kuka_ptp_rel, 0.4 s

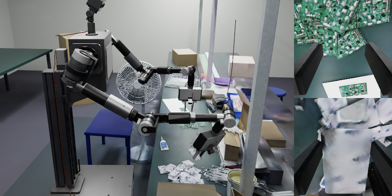R joints 152 -81 -86 -33 12 119 45, 627 -348 107, -37 24 -90, -74 -65 14, 43. L joints -131 -84 138 -75 -32 103 46, 656 260 104, -2 5 -100, -100 0 2, 40. Torso joints 557. Base. Camera 383 -1633 883, -1 94 -34, 100 1 0

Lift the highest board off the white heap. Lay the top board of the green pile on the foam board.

R: GRIP(31.3)
L: PTP_REL {A1 -1.13, A2 -1.49, A3 2.86, A4 4.03, A5 -0.46, A6 -1.66, A7 6.93}
L: GRIP(45.5)
